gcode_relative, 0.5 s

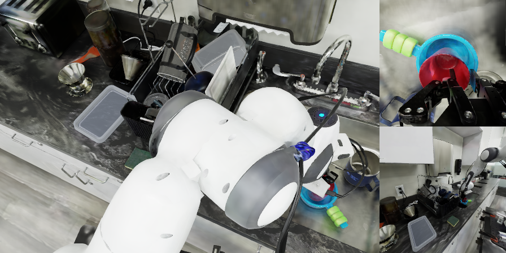R 496 -354 74, -1 -12 -99, 44 89 -11, 29. Camera 50 -221 1046, 48 26 -83, 27 -95 -14

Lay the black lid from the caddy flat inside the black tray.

G91 G1 X0.3 Y0.0 Z0.1 A0.0 B0.0 C0.0 S28.7
